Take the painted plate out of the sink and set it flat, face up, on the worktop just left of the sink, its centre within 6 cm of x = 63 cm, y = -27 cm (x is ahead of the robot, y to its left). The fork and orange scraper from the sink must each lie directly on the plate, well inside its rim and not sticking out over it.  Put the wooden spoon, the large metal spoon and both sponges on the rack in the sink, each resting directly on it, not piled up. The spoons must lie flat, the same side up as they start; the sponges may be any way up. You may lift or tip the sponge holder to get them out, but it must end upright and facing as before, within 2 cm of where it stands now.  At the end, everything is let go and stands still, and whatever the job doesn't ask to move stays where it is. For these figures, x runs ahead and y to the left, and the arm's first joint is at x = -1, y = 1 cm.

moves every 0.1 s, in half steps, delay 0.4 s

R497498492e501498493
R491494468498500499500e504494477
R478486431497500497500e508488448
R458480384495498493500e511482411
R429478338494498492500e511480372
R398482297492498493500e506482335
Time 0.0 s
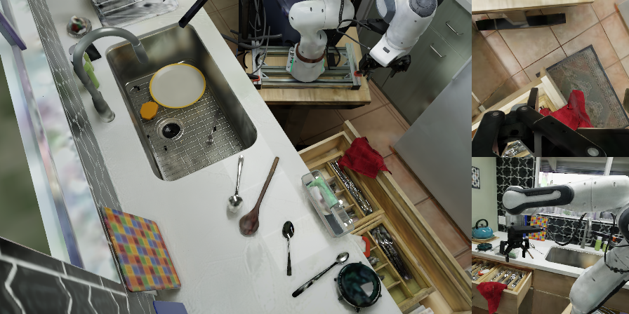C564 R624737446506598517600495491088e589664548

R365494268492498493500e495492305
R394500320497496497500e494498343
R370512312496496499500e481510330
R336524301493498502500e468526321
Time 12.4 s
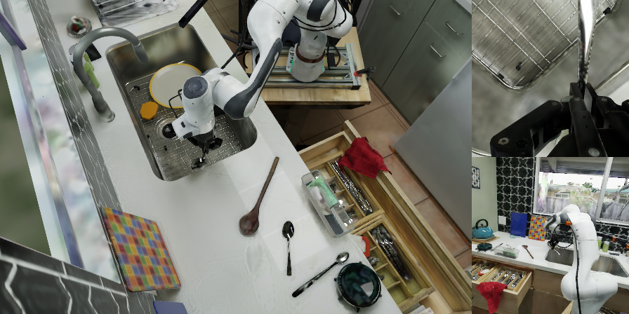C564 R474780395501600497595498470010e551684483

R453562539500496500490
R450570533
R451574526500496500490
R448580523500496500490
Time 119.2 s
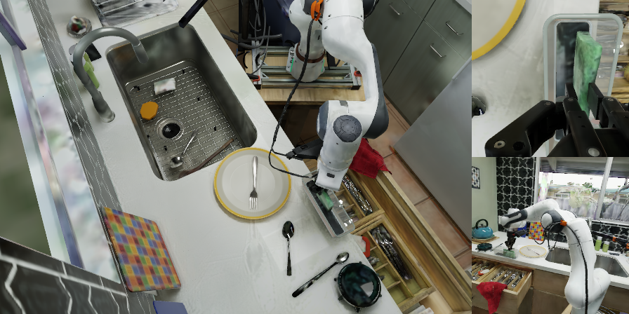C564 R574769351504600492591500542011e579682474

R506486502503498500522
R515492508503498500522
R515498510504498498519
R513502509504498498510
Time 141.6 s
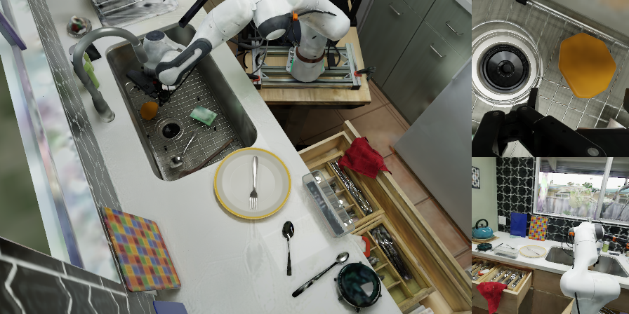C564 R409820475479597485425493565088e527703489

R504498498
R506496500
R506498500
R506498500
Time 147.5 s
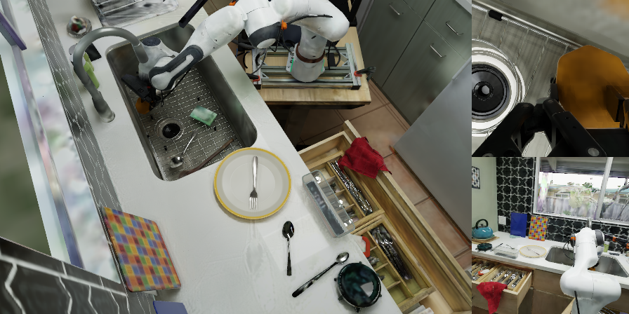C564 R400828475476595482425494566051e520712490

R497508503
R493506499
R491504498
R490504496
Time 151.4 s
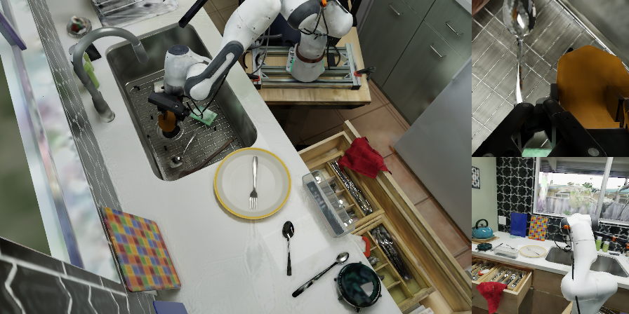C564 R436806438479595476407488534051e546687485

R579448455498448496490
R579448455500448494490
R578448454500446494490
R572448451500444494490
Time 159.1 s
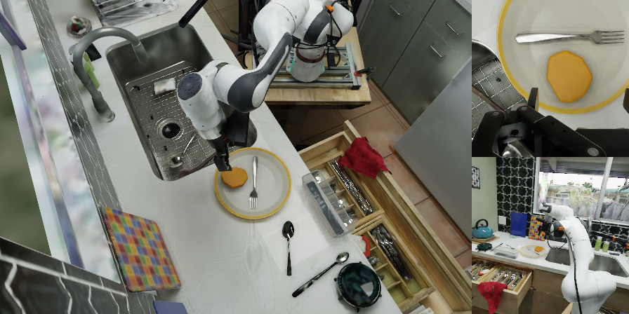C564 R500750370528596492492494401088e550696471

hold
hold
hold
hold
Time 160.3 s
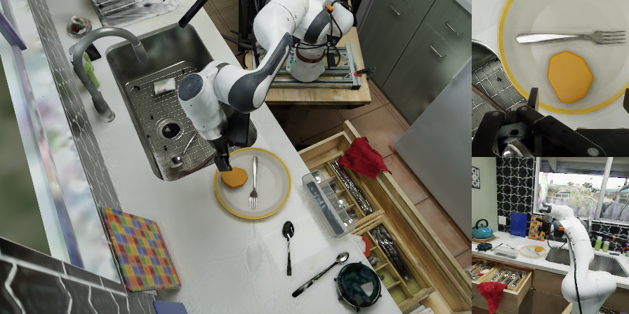C564 R500750370528596493492495400088e550696471

done
